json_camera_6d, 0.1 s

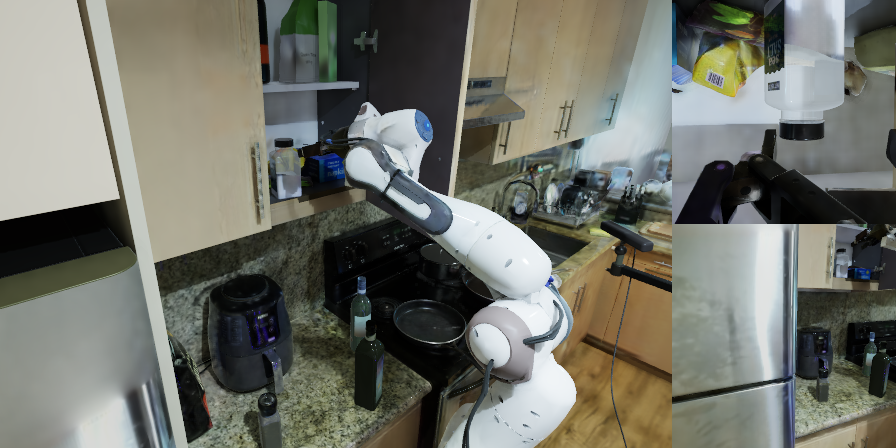R -67 -194 1045, -72 3 69, -66 29 -70, 81. Camera 1019, 0 -93 -38
{"arm": {"position": [-0.067, -0.194, 1.045], "rotation": [0.222, 0.957, 0.185, -0.657, 0.287, -0.697], "gripper": 0.081}}

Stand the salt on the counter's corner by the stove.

{"arm": {"position": [-0.074, -0.202, 1.056], "rotation": [0.221, 0.957, 0.186, -0.653, 0.287, -0.701], "gripper": 0.080}}
